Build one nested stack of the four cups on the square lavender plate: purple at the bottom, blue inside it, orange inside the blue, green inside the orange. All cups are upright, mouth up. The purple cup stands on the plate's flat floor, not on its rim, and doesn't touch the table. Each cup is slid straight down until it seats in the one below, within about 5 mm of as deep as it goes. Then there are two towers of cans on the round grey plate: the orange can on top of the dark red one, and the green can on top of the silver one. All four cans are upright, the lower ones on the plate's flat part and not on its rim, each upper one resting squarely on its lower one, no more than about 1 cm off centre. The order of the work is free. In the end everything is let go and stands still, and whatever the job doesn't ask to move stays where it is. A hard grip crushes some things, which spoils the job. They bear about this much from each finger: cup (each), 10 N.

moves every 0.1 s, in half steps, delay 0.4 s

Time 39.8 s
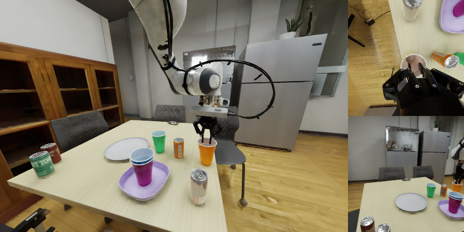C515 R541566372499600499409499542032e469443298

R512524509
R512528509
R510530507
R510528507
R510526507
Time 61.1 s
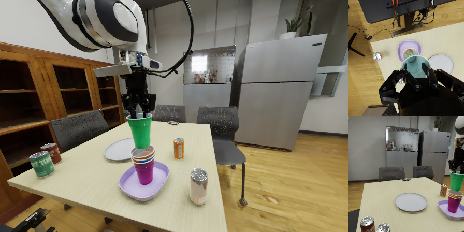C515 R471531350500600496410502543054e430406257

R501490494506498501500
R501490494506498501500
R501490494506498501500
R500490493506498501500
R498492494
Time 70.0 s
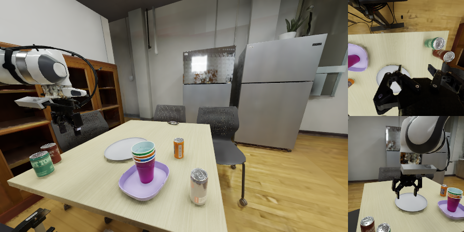C515 R382552371497600501404497528087e419415284

R409506532495494494500
R409506532496494495500
R411508531496494495500
R412514532495494494500
R415520533495494494500
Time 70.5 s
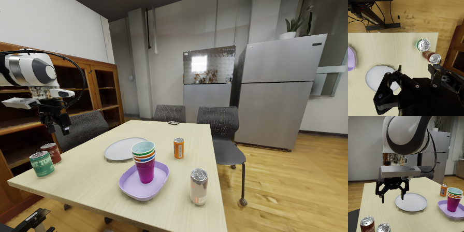C515 R365552375497600501403497525087e414419290

R421524531497494492500
R440522527497496492500
R464530522497498492500
R481534519497498492500
R495536516497498492500
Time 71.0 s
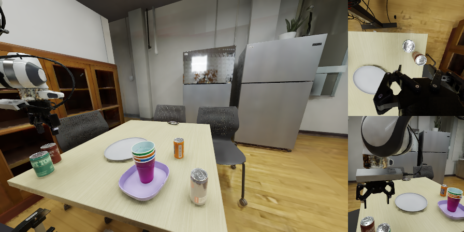C515 R348554379497600501402497522087e408425296

R498534514500498493500
R498530514500498493500
R496524515501498494500
R495520516501498494500
R495520516502500493500
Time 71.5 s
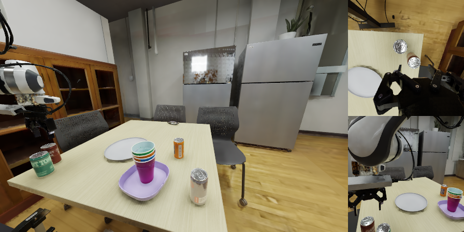C515 R340560381497600499402497520087e404431302

R496520515504500495500
R496516515504498495500
R498512514
R501506514
R501502514
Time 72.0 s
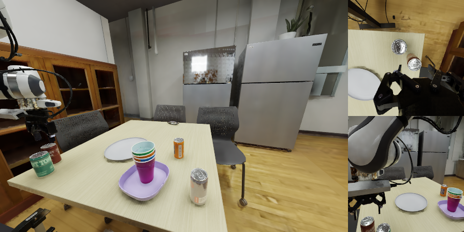C515 R340564381498600498402498520087e403434304

R501500514
R501500514
R501500512
R502502506
hold
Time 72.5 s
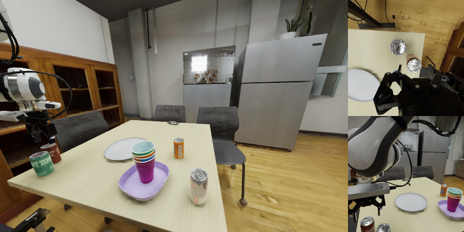C515 R339566381498600498402498520087e402435305

hold
hold
R503498498
R502498496
R502498496
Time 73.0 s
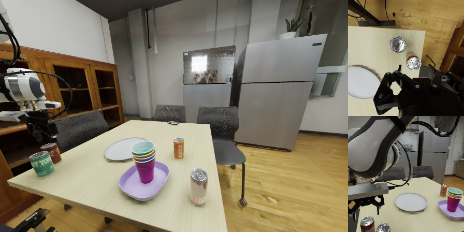C515 R339566383499600500402499519087e401436305

hold
hold
hold
R499514498
R497528500
R497540500
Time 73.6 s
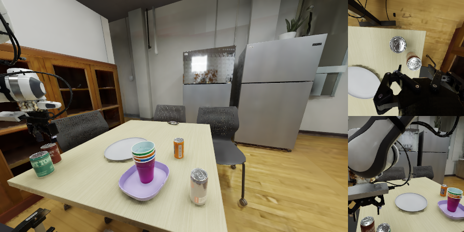C515 R339567383500600500402500519087e401436305

R497544502
R495538506
R492532509
R491526512
R493524510
R493526508504500505500
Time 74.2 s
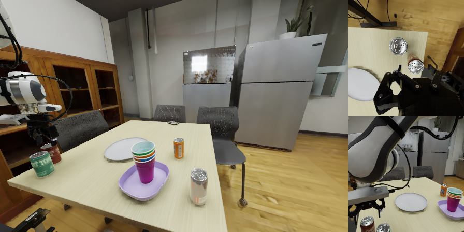C515 R340571382501600498402502519087e401438306

R493526508504500505500
R493520508505500504500
R493514510505500504500
R493510510505500504500
R493506510505500504500
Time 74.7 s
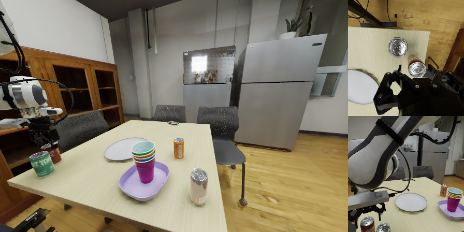C515 R340575381502600498402502519087e400440308

R493506510504500505500
R492506509504500505500
R493506508
R496504505
hold
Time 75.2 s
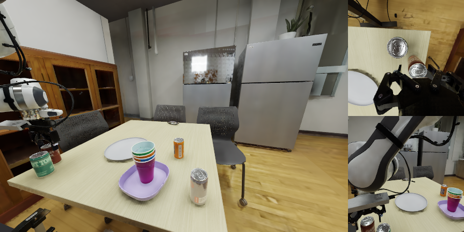C515 R340576381502600498402502519087e399441308

hold
hold
hold
R500500497500500500460
R500500497500500500460
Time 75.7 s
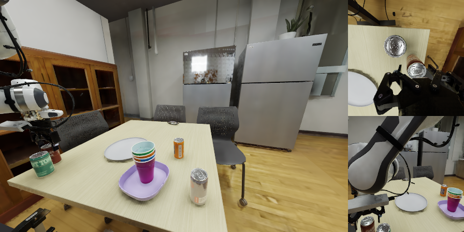C515 R339577383500600499402500519087e399442309

R500500497500500500460
R500500497500500500460
R500500497500500500460
R500498497500500500460
R500498497500500500460
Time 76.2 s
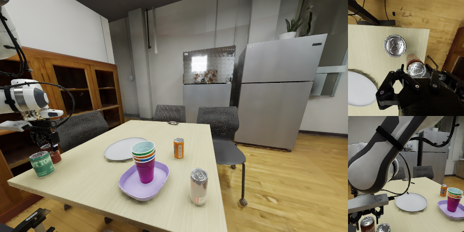C515 R339577383500600500402500519068e399442309

R500498497500500500460
hold
hold
hold
hold
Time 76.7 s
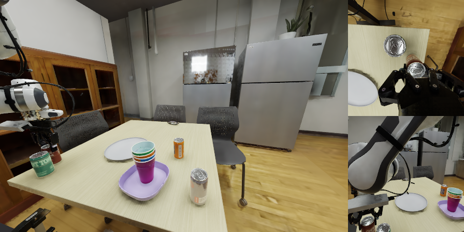C515 R339577383500600500402500519059e400442309

R507474500
R514450502
R541442515
R566438526
R583444526
R595456524
R597466523494500499490
R594472520494498499490
R595474522494498499490
R594474523494498499490
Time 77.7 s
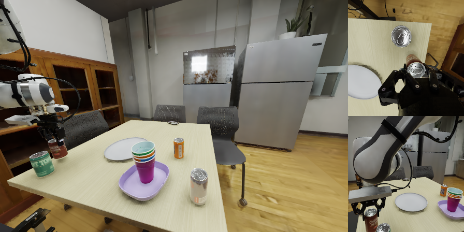C515 R346571389500600502402499520059e403439308

R592472524494498499490
R592472524493498500490
R592470527493498500490
R590470528494498499490
R588470532
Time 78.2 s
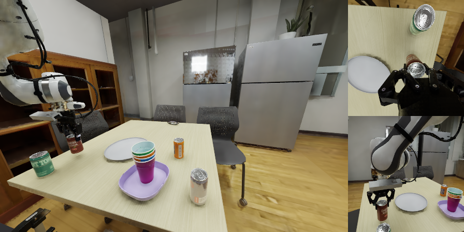C515 R363569396500600502402499520059e410437309

R588470535
R585472534494498502490
R586472536494498502490
R587476538494498502490
R584478540494500502490
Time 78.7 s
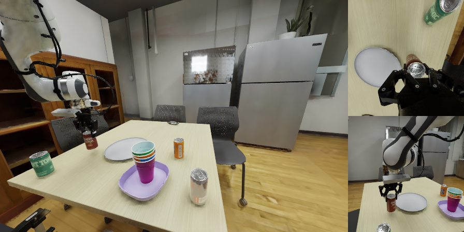C515 R380568403501600502402500520059e417437310

R582482541494500502490
R582486544494498502490
R580488545495498504490
R582494547495498504490
R583496548495498504490
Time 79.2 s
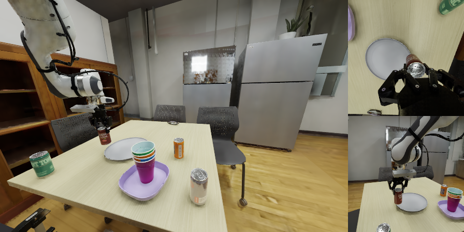C515 R397565410501600502402501520059e423437311

R582500547495498504490
R568518542494498505490
R552532534494498505490
R537540527494498505490
R524540522495498504490
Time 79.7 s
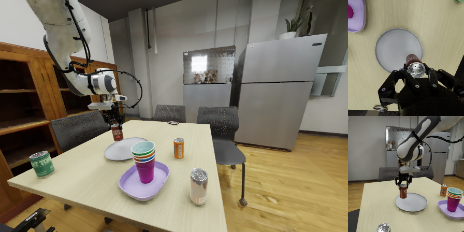C515 R414563417502600502402501520059e428441313

R517532520
R512524516
R508518514
R504514512
R503514510
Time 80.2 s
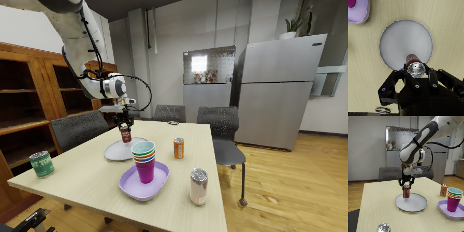C515 R423570422501600501402501520059e432447317

R503514510
R503516510
R503512510
R504506512
R504504512
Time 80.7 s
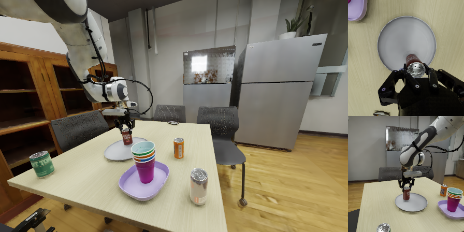C515 R424574422501600500402501520059e432451318

R503504510
R503504510
R503504510
R503504510
R502504506
R501504502
R500504497
